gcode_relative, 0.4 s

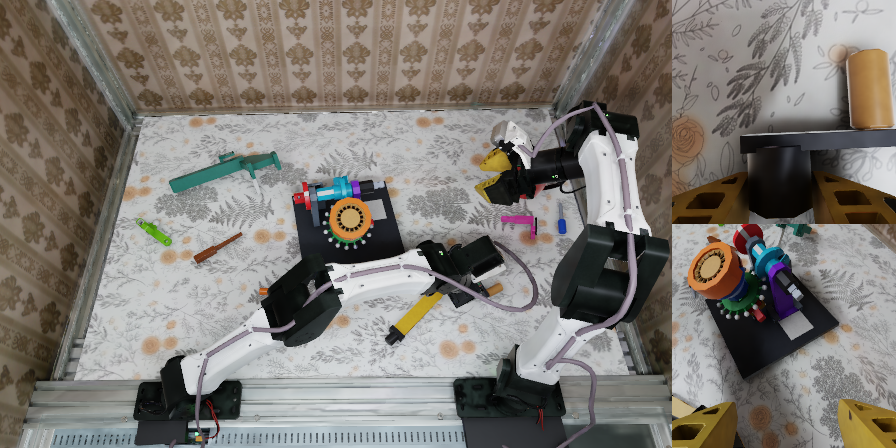R 350 -258 242, 23 78 -58, 94 -34 -8, 50. L 237 -253 19, 30 -40 -87, -90 -43 -11, 28. Camera -161 0 965, 50 2 -87, 0 -100 -2

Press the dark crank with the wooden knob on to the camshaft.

T1 G91 G1 X0.2 Y-1.8 Z0.3 A0.0 B-0.1 C-0.1 S49.6
T2 G91 G1 X-5.7 Y33.8 Z29.7 A1.5 B-0.2 C-1.9 S0.0
